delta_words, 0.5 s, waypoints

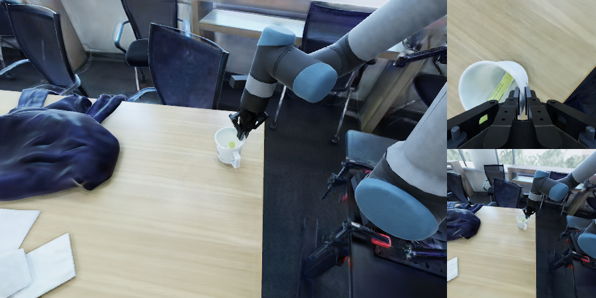R 64 482 474, -20 97 -10, 89 22 40, 6. Camera 576, 1 76 65, 100 -1 0

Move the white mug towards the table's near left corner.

R left 84 up 13 near 159 ccw 30 close 6
